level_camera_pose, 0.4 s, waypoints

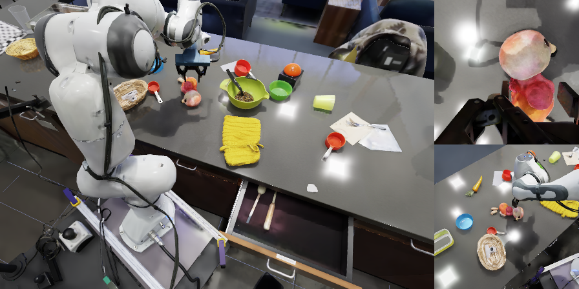R -118 658 800, -7 100 -1, -100 -7 -4, 60. Camera 796, 0 83 55, 100 0 0
R470664450493600499400493496060

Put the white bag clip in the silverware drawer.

R409666457499600498416498446060
